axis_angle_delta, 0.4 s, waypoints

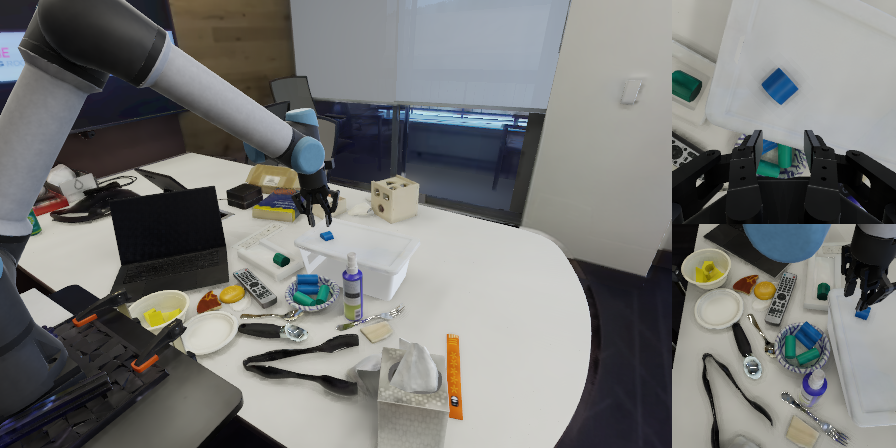R 683 -130 202, 2 -11 -99, 33 -94 11, 38. Camera -47 -660 653, 74 49 -46, 53 -85 -4

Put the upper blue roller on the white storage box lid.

position: -3.6 -1.0 0.9; rotation: -0.09 -0.18 -0.98 31.5
